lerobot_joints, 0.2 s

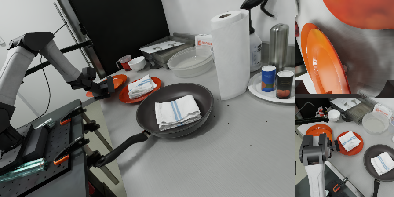R joints 51 150 72 33 -8 81, 277 441 39, 34 62 -71, -33 -63 -70, 50. Camera 353 -538 445, 16 85 -51, 87 -36 -33
{"j1.pos": 50.6, "j2.pos": 149.9, "j3.pos": 71.5, "j4.pos": 32.8, "j5.pos": -7.6, "j6.pos": 81.4, "grip.pos": 68}

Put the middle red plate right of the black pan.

{"j1.pos": 51.1, "j2.pos": 150.2, "j3.pos": 71.9, "j4.pos": 30.9, "j5.pos": -6.9, "j6.pos": 82.1, "grip.pos": 66}
